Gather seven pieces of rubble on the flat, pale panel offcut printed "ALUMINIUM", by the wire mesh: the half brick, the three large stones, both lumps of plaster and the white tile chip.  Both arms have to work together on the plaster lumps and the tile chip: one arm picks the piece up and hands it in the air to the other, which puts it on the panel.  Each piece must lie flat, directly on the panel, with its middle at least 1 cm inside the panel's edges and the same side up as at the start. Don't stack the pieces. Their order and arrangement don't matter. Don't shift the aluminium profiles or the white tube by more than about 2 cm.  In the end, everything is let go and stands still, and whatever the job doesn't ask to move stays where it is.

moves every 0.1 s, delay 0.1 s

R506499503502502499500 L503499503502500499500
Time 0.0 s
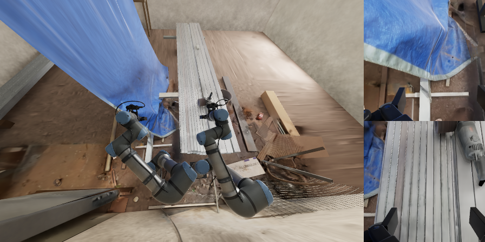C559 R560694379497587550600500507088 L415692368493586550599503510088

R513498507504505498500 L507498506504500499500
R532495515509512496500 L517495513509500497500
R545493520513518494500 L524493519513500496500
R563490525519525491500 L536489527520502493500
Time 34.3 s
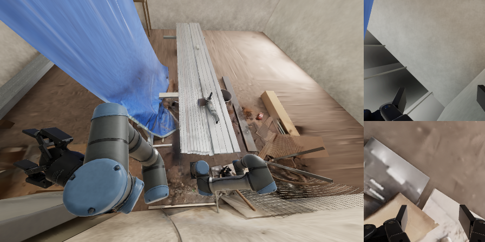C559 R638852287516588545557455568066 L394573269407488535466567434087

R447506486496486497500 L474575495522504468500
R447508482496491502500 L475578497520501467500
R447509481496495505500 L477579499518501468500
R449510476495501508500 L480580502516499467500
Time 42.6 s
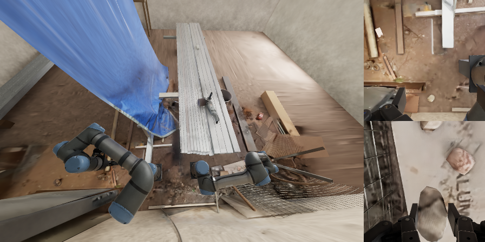C559 R721859281513599502491499600040 L379710282496598518600503507087

R508550500
R499538501
R500530501
R500519500
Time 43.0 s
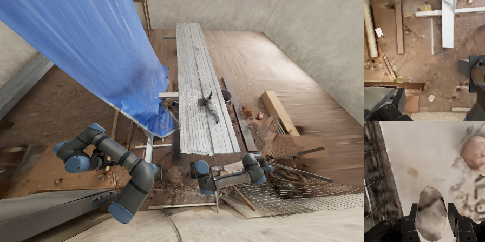C559 R723873280514599501493500600040 L379710282496598518600503507087

R500514500
R500507500500500500522
R500505500500500500522
R500502500500500500522
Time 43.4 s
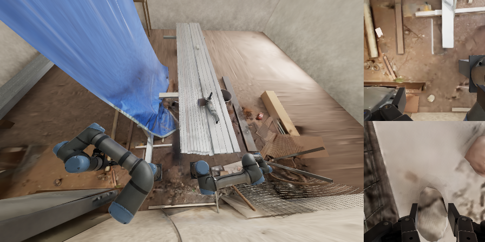C559 R723877280514599501493500600047 L379710282496598518600503507087

R499502500500500500515
hold
hold
hold
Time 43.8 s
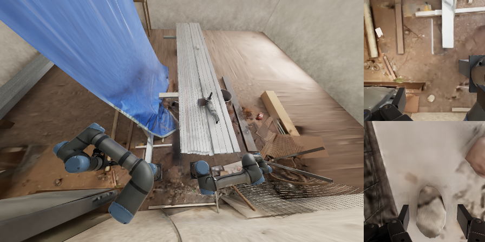C559 R723878280514599501493500600062 L379710282496598518600503507087

hold
R500493500
R500486500
R499470500
R499459500
R490454501501496501500
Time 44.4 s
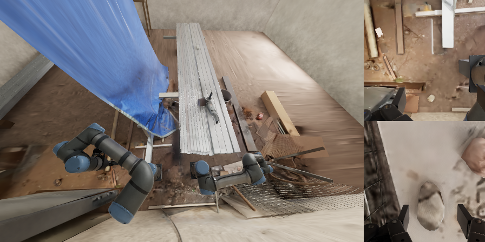C559 R722870280514599501493500600062 L379710282496598518600503507087

R482457502502492502500
R459461504505483504500
R443463505507477506500
R427467507509473507514
